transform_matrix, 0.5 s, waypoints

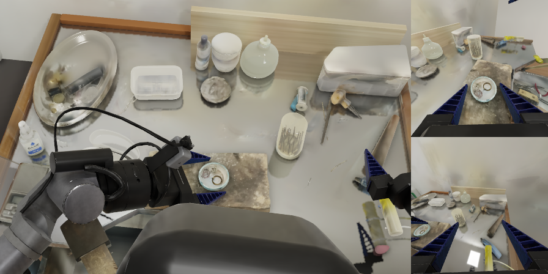R 437 -308 186, 92 27 -27, 28 -96 -1, 103. L 430 -4 39, 42 -83 -37, -89 -45 0, 79. Camera 2 -4 851, 54 2 -84, 9 -100 3
right matrix: 0.264 0.282 0.923 0.437 0.067 -0.959 0.274 -0.308 0.962 -0.011 -0.272 0.186; gripper: 0.103
left matrix: 0.162 -0.894 0.418 0.430 -0.328 -0.448 -0.832 -0.004 0.931 -0.002 -0.365 0.039; gripper: 0.079

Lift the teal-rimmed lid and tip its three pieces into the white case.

left matrix: 0.163 -0.891 0.423 0.430 -0.328 -0.453 -0.829 -0.004 0.931 -0.004 -0.366 0.037; gripper: 0.050
